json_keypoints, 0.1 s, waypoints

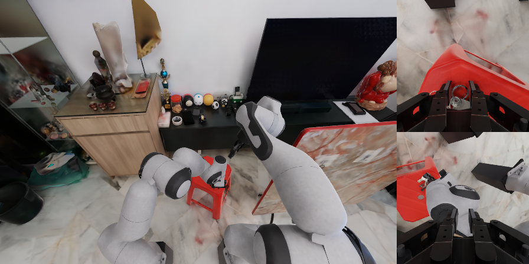R 360 -218 457, -16 40 -90, -68 62 39, 18. L 381 -175 21, -7 0 -100, 10 100 0, 25. Camera -84 -13 1101, 69 -4 -72, -6 -100 0
{"right": {"points": [379.8, -266.1, 565.4, 373.3, -230.0, 449.5, 347.3, -206.6, 464.6]}, "left": {"points": [389.4, -175.7, 140.3, 383.3, -152.7, 20.5, 378.9, -197.7, 20.7]}}

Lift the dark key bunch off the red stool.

{"right": {"points": [380.1, -266.2, 565.7, 373.4, -230.0, 449.9, 347.6, -206.6, 464.9]}, "left": {"points": [403.5, -152.8, 170.0, 396.3, -141.9, 50.3, 394.4, -161.9, 50.3]}}
